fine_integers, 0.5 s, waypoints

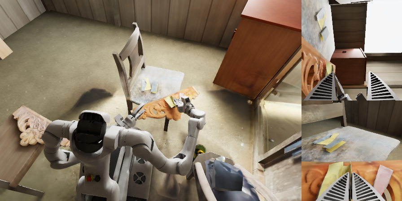R 513 -400 62, 73 46 -51, 54 -84 0, 3. L 341 -165 162, 86 -52 1, -1 0 100, 71. Camera -317 -308 1188, 58 8 -81, 13 -99 0
51314,-39998,6224,-24123,-7055,-13787,310,34131,-16487,16223,14133,7944,8039,7127

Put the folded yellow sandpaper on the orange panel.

51017,-39843,5547,-24168,-6924,-13819,0,34176,-16411,16298,14226,7900,8039,7208
